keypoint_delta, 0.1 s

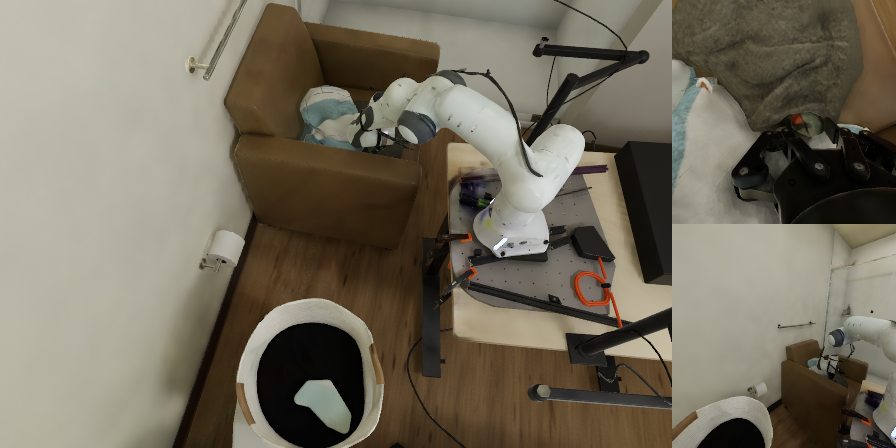R 150 1467 1125, -3 98 17, 70 14 -70, 54. Camera 1191, 0 89 46, 100 0 0

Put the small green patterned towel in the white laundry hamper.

R496501503530505470474493526
